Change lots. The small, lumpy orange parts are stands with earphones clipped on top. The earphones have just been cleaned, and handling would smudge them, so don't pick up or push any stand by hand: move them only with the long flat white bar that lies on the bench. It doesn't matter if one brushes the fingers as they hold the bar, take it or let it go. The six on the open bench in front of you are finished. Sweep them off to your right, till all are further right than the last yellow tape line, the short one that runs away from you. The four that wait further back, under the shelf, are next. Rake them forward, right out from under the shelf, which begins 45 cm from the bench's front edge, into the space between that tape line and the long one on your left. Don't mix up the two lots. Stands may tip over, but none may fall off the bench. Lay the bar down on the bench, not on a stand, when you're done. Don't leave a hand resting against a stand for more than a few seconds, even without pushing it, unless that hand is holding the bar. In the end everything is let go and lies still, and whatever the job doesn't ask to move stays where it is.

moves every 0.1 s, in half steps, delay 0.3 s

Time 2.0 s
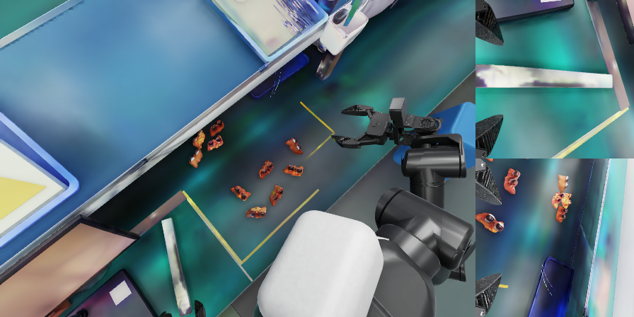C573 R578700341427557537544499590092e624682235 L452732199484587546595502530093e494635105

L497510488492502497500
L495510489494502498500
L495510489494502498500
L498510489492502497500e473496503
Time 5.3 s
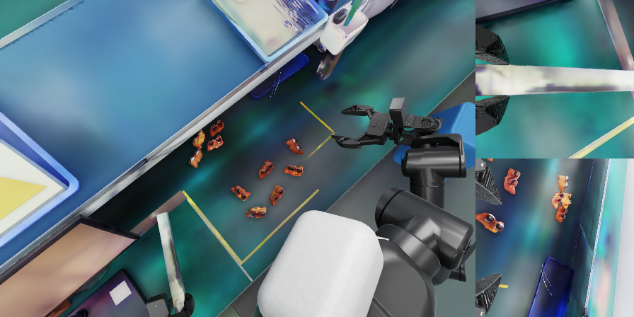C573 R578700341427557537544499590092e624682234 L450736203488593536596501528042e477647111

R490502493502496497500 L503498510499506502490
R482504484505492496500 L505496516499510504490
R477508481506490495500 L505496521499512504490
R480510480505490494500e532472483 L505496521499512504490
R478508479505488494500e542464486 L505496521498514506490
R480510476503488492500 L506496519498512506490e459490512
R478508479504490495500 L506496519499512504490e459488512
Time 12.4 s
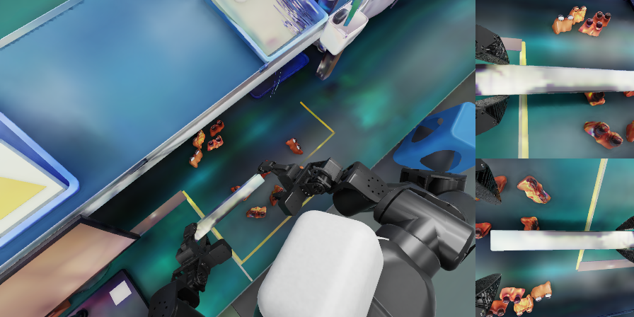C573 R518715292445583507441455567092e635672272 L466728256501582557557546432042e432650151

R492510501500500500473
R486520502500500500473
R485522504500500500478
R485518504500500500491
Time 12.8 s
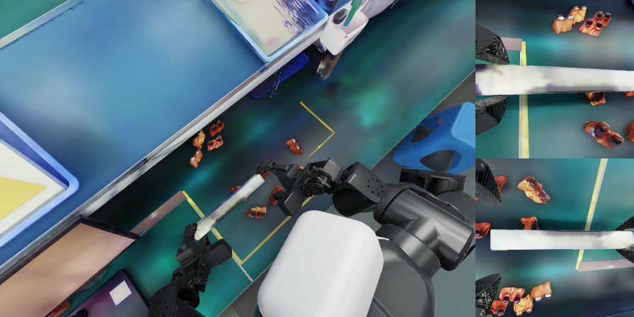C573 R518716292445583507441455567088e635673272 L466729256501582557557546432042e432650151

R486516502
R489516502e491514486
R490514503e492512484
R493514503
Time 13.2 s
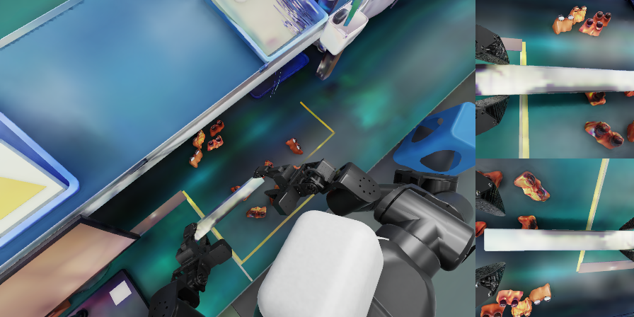C573 R515720292445583507441455568066e632676271 L466729256501582557557546432042e432650151

R493514503
R492510501
R492508501
R492508501
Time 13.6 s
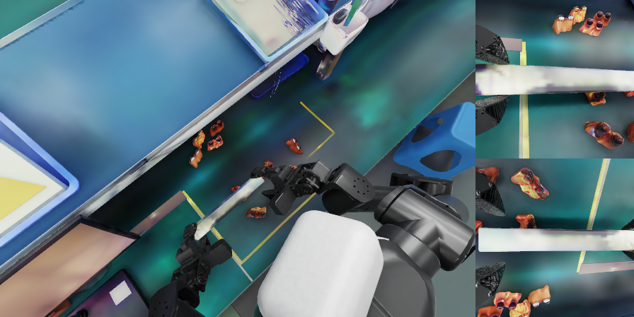C573 R513723293445583507441455567066e630678270 L466729256501582557557546432042e432650151

R494508501
R496506502
R497504500
R496504499
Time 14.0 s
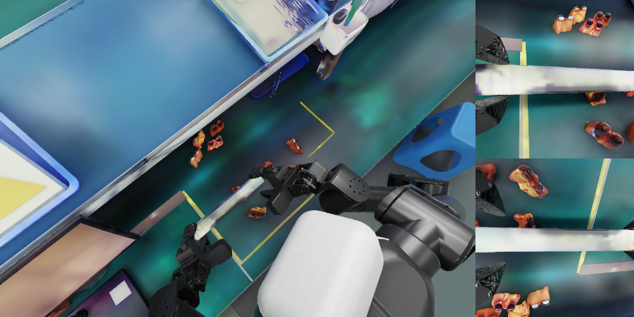C573 R512725293445583507441455568066e629679269 L466729256501582557557546432042e432650151

R496506499
R494506501
R494506501
R494506501
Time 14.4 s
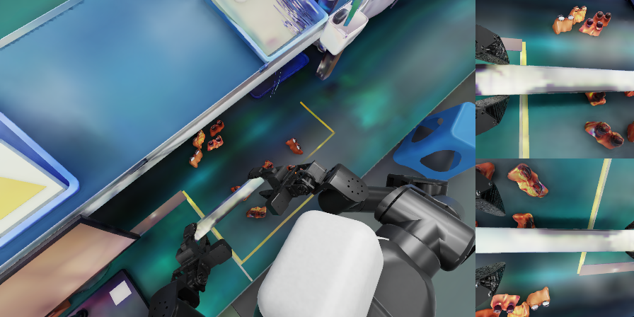C573 R511726293445583507441455567066e629679269 L466729256501582557557546432042e432650151

R494506501
R494506501e495506489
R494506501
R496506502
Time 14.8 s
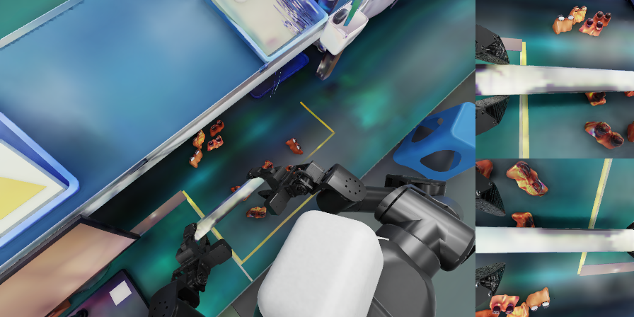C573 R511727293445583507441455568066e628680269 L466729256501582557557546432042e432650151

R499504502500500500460
R500500500500500500460
R500500500500500500460
R500500500500500500461
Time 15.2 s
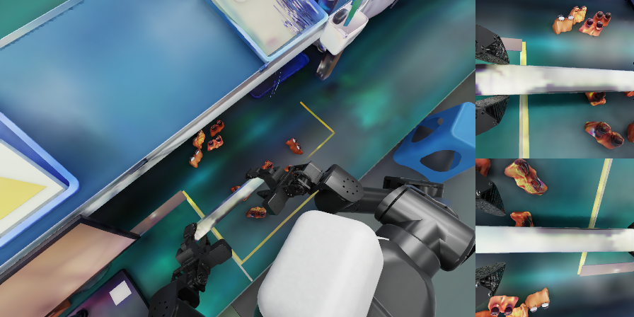C573 R510728293445583507441455567057e627681268 L466729256501582557557546432042e432650151

R500500500500500500462
R500500500500500500462
R500500500500500500462
hold
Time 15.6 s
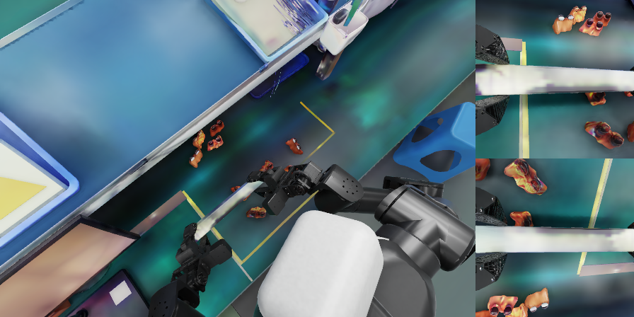C573 R510728293445583507441455567038e627681268 L466729256501582557557546432042e432650151

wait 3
L500500500500500500540
L500500500500500500540
L500500500500500500540
L500500500501500498531
L500500500501500498517
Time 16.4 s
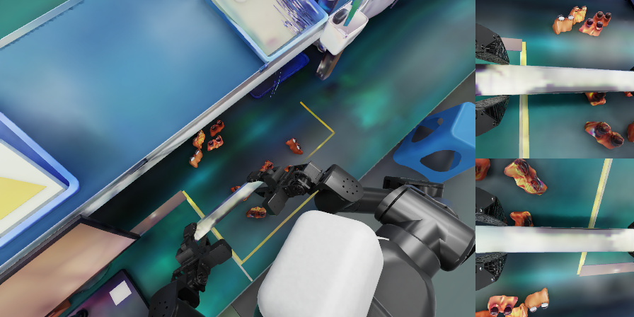C573 R510728293445583507441455567038e627681268 L466729256501582557557546432061e432650151

L498502496498500499508
hold
hold
hold
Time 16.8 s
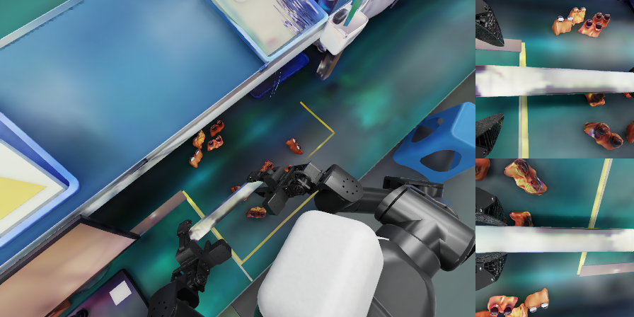C573 R510728293445583507441455567038e627681268 L466728256501582557557546432092e432649151

hold
hold
hold
hold
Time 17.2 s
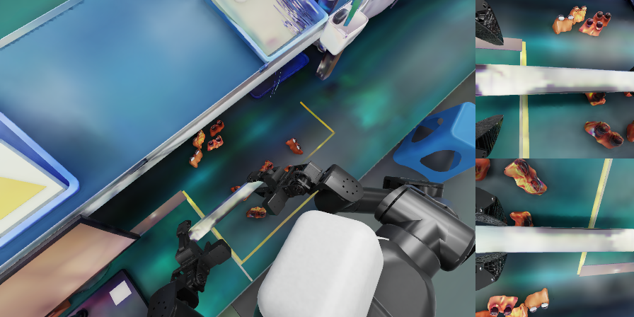C573 R510728293445583507441455567038e627681268 L466729256502582557558546432093e432649151

hold
Le502504501
L500500500501496498500e505506496
L498500499502492497500e509510491
L495500496504488495500e512512484
L492500494505484494500e516512477
L488502489505480494500e521512471
L480504483505478494500e523510468
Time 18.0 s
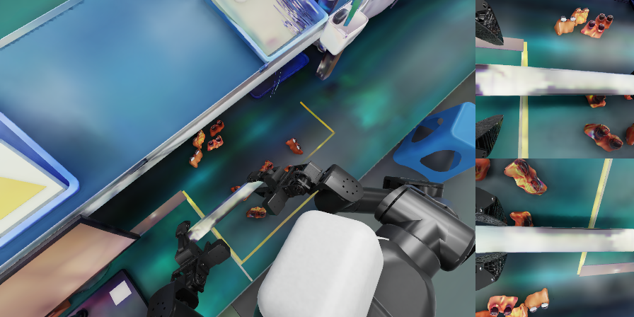C573 R510728293445583507441455567038e627681268 L465728256500581558562545436093e434651149

L475504477502478494500e525506462
L467506471501476496500e526504460
L461506465501474498500e528498458
L460508456500474497500e528494458
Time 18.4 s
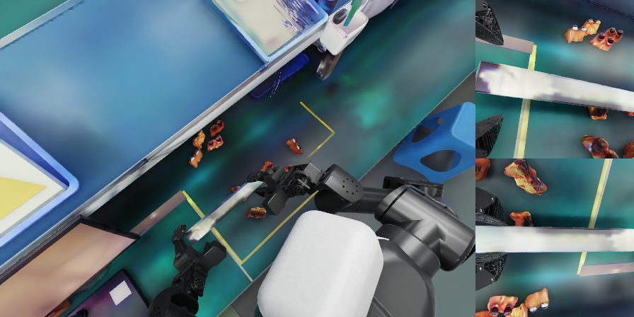C573 R510728293445583507441455567038e627681268 L462729253496580560572544446093e438652143

L456508451498474499500e525488459
L452506450498476503500e523484462
L456506448496478505500e520484465
L459506448495480504500e518482468
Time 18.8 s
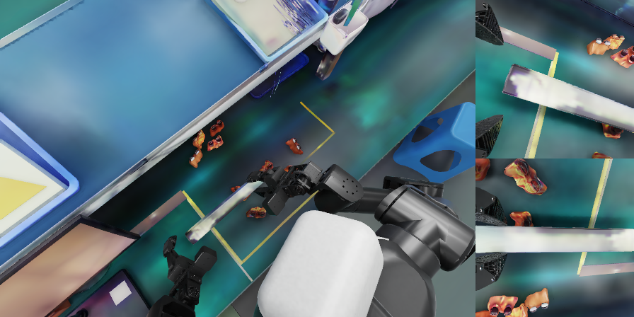C573 R510728293445583507441455567038e627681268 L454731245486580558581543461093e443651135

L464504451495484504500e514482473
L468502459496488505500e512484479
L478502469495490504500e508488486
L487500481496494502500e503494492
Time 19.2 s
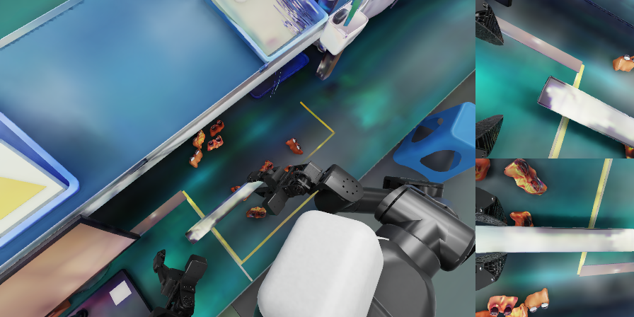C573 R510728293445583507441455567038e627681268 L446731236477581554585544471093e446648130

L492496494e504494495
hold
hold
hold
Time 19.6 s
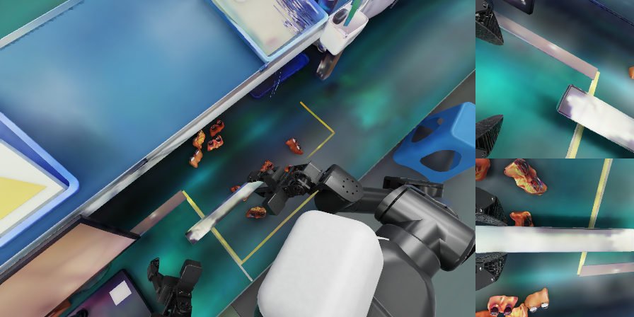C573 R510728293445583507441455567038e627681268 L442732232473582551585545474093e447647128

hold
hold
hold
Re503498500
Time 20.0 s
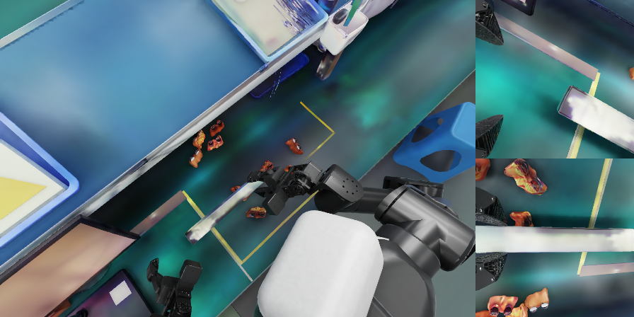C573 R510728293445583507441455567038e627681268 L442732232473582551585545474093e447646127

R497500493498500503490e503498500
R492502484494500505490e504498498
R492504474491500506490e504498495
R487504466487500508490e506498495
R486504458483500510490e507496493
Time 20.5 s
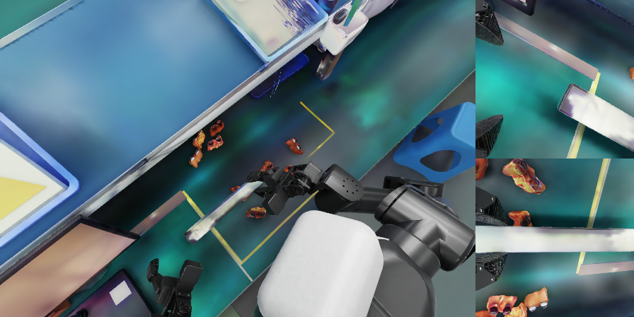C573 R509728292443582506442455568038e627680268 L442732232473582551585545474093e448646127

R483502456481500513490e510494493
R482500453478502514490e510494493
R484498451476504512490e510494493
R483494446475506514490e511494491
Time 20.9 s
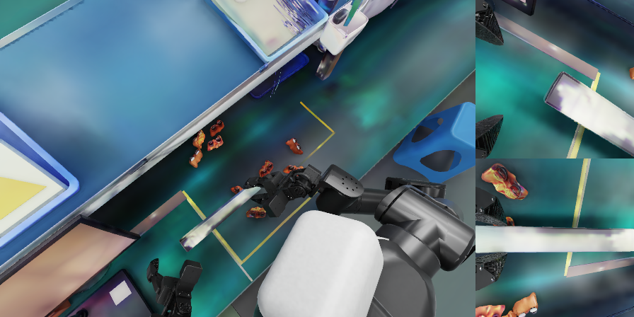C573 R505729284437577497446459573038e628680267 L442732232473582551585545474093e448646127

R483492446472510515490e513492489
R484488444469512515490e513492489
R484486447467514515490e514490491
R486484451465514514490e514490491
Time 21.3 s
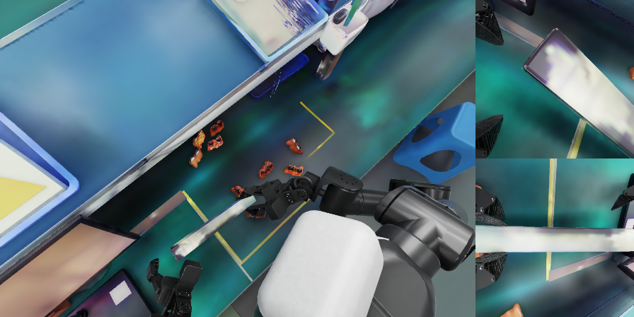C573 R501728274429569487454468583038e631678265 L442732232473582551585545474093e448646127

R490484456466518510490e513490489
R493484463464522509490e513490489
R495484462461522506490e515488489
R499488470460524504490e515488489
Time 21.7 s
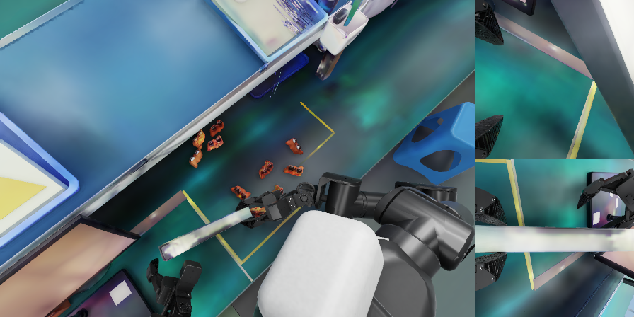C573 R498724264420557480467486593038e633677264 L442732232473582551585545474093e448646127

R502490477463526500490e515488489
R505494479462528497490e515486489
R510496480461528496490e514486491
R513500482463528493490e514486491
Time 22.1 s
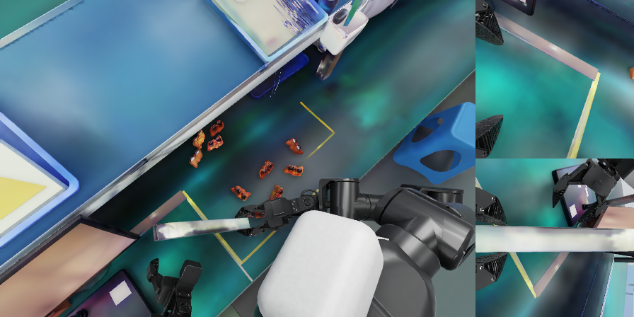C573 R497721258415549481485513598038e636674262 L442732232473582551585545474093e448646127

R516508485464526489490e514488491
R520510482464526489490e511488491
R524514483466524485490e514486491
R527518480466522483490e511488491
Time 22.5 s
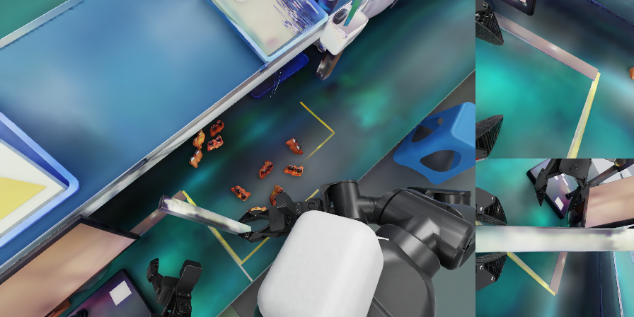C573 R499721255414548485506540591038e639672260 L442732232473582551585545474093e448646127

R527518483468522482490e510488493
R528516481470520483490e512488494
R529516477473516483490e509488494
R528516478476514482490e509490494
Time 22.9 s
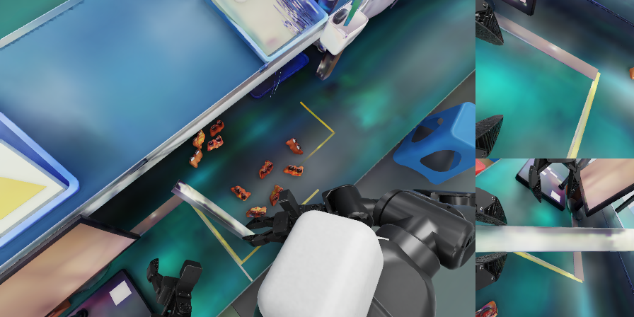C573 R504725251418555487527559576038e641670258 L442732232473582551585545474093e448646127

R525514479477512484490e506492495
R524512480481510486490e506492495
R522510484484508488490e508492496
R518508486487506491490e507492497
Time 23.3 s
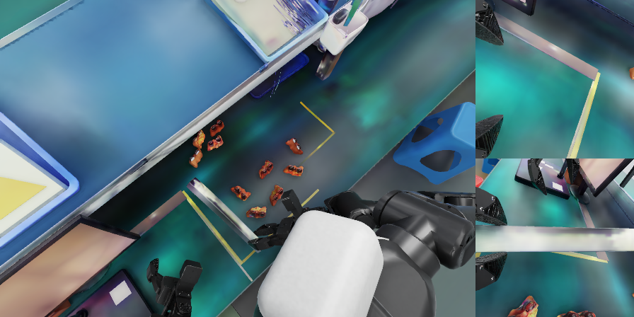C573 R510729246424563485543567561038e642668258 L442732232473582551585545474093e448646127

R513504489490506493490e504494498
R509502494495504496490e504496498
R504500495e502498497
hold
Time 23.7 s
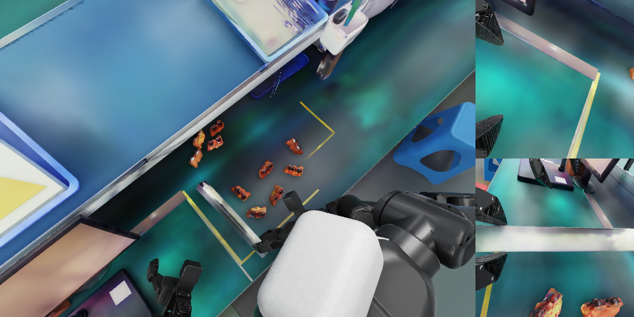C573 R514730244428567482550569552038e643667257 L442732232473582551585545474093e448646127

hold
hold
hold
R498510499498500499505
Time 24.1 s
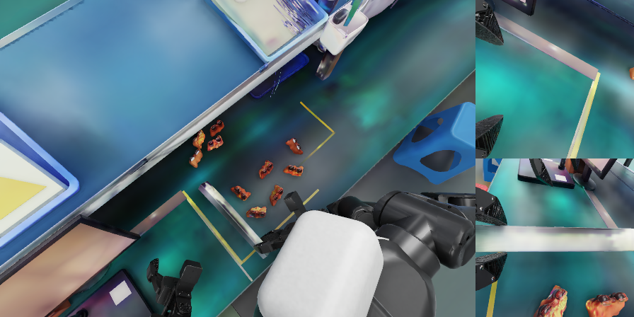C573 R514730243428567482551569552038e643667257 L442732232473582551585545474093e448646127

R498522499
R498530499
R498530499
R500526500
R499526502
R497528500
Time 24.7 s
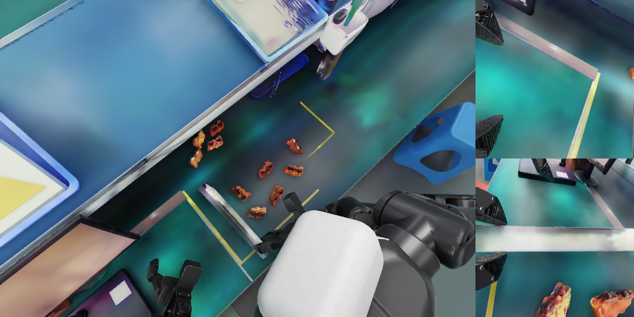C573 R514736243428567481551569551038e642668256 L442732232473582551585545474093e448646127

R497530500
R497528500
R499524502
R506518509
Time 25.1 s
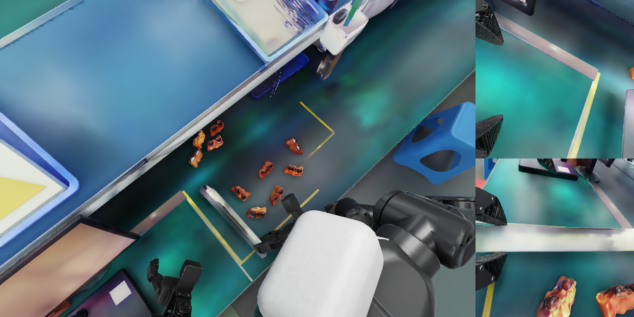C573 R514741242428567481551569551038e641670255 L442732232473582551585545474093e448646127

R513516517
R516516519500498500500
R522510518501500496500
R525506520505502494500
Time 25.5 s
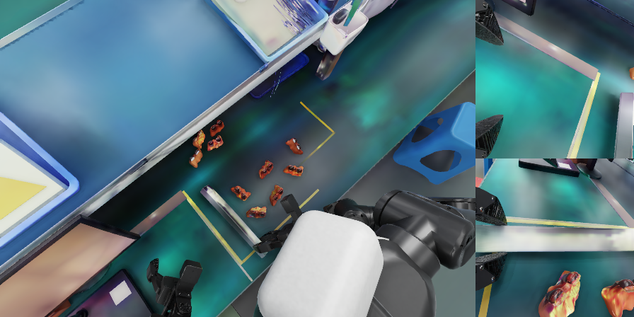C573 R515745244428567481551569551038e641670255 L442732232473582551585545474093e448646127

R523502519507500493500
R525502520507500493500
R524502522507502493500
R525504520506502492500
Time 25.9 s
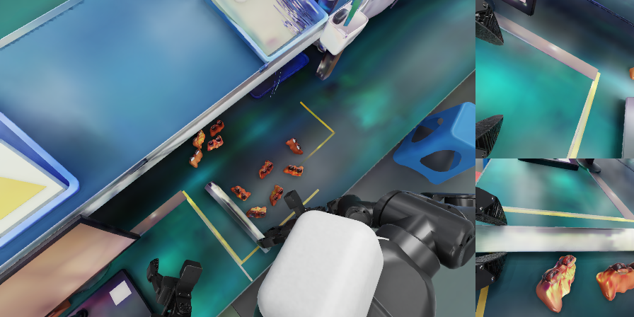C573 R519746248430570483553566553038e643667257 L442732232473582551585545474093e448646127

R523502519506502492500
R522502521506502492500
R523502519505502494500
R525502520507502493500
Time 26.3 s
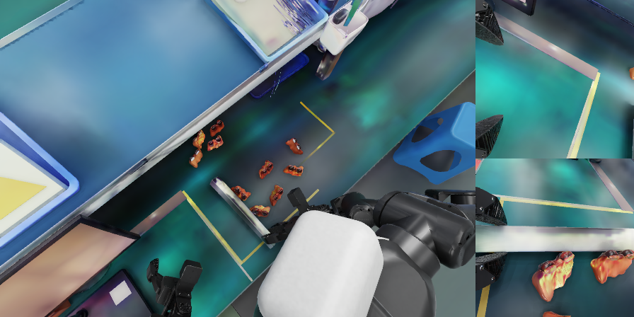C573 R523746252434574487557561555038e645665259 L442732232473582551585545474093e448646127

R525504520507502493500
R525504520506500492500
R527504524506500492500
R525502523507502493500
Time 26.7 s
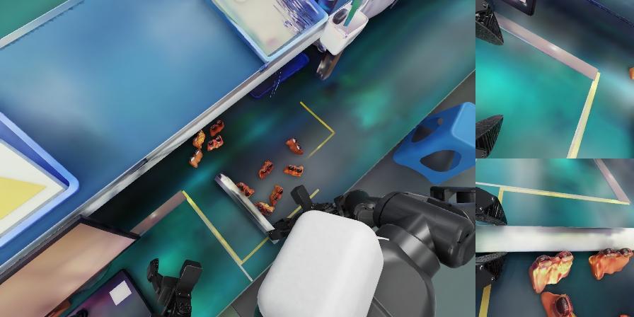C573 R528746255437577491560556557038e647662260 L442732232473582551585545474093e448646127

R525504520507502493500
R523504519506502492500
R524502522506502492500
R524502522506502492500
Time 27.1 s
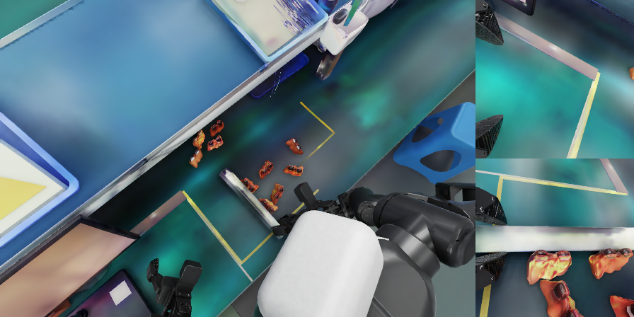C573 R532747259441580495563550559038e648659262 L442732232473582551585545474093e448646127

R525502520506502492500
R525502520507502493500
R525502520507502493500
R525502520506500492500
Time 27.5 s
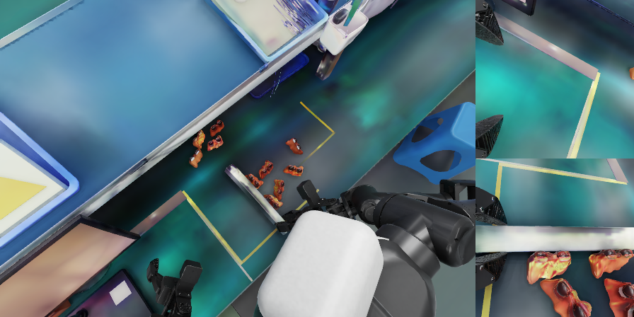C573 R537747263445584500567544560038e650656263 L442732232473582551585545474093e448646127

R525502523506500492500
R524502522507502493500
R523504519506502492500
R523504519506500492500
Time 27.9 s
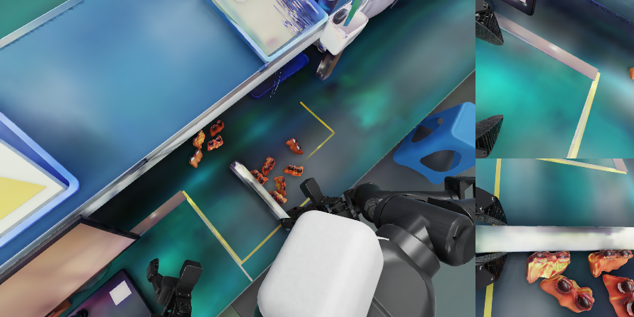C573 R541747267449586504569538562038e651654265 L442732232473582551585545474093e448646127

R524502522506500492500
R526502522506500492500
R526502522507500493500
R526502522507500493500
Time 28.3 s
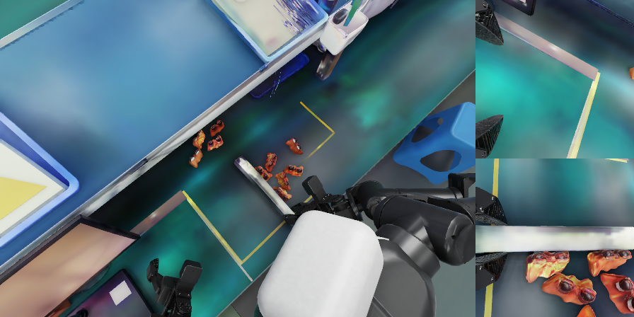C573 R546748271454588508571532562038e652651266 L442732232473582551585545474093e448646127

R526502522506500492500
R524502522506500492500
R522502521506500492500
R523504519506500492500
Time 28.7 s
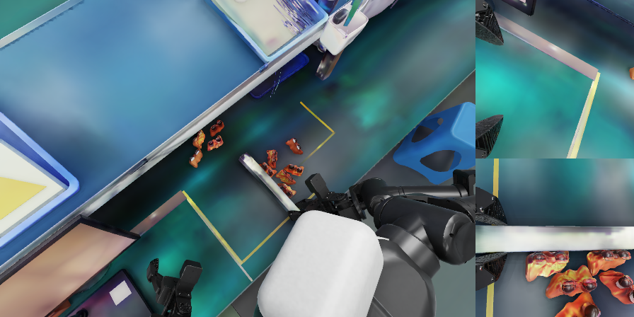C573 R550748275458590512573526564038e653648268 L442732232473582551585545474093e448646127

R526504522506500492500
R528504523506500492500
R528504523506500492500
R526504522506500492500
